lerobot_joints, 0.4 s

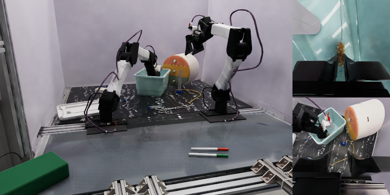R joints 3 64 72 -38 -16 -7, 323 -246 299, 82 31 -49, 35 -94 -1, 58. L joints -37 137 118 -42 7 1, 428 -43 51, 33 -40 -85, -66 -75 9, 16. Camera -997 335 456, 93 -21 -31, -22 -98 0
{"right_j1.pos": 2.6, "right_j2.pos": 64.0, "right_j3.pos": 71.6, "right_j4.pos": -38.4, "right_j5.pos": -16.5, "right_j6.pos": -7.1, "right_grip.pos": 65, "left_j1.pos": -36.5, "left_j2.pos": 136.7, "left_j3.pos": 117.8, "left_j4.pos": -41.9, "left_j5.pos": 6.8, "left_j6.pos": 1.4, "left_grip.pos": 18}

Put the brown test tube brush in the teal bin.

{"right_j1.pos": 2.6, "right_j2.pos": 64.0, "right_j3.pos": 71.6, "right_j4.pos": -38.4, "right_j5.pos": -16.5, "right_j6.pos": -7.1, "right_grip.pos": 65, "left_j1.pos": -36.2, "left_j2.pos": 139.6, "left_j3.pos": 121.5, "left_j4.pos": -41.9, "left_j5.pos": 6.6, "left_j6.pos": 1.9, "left_grip.pos": 0}
